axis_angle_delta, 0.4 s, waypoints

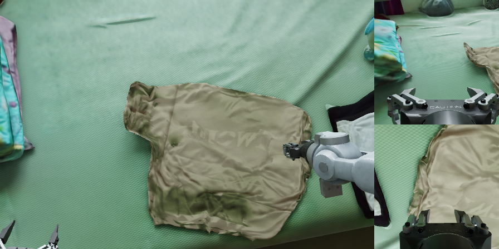R 426 -345 87, 43 0 -90, -1 100 0, 50. L 303 331 206, 80 -20 -56, -24 -97 -1, 101. Camera 124 6 1188, 35 -6 -94, -16 -99 0

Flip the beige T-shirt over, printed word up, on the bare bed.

right position: -6.4 -5.0 -3.4; rotation: 0.11 0.01 -0.99 25.4; gripper: 5.5
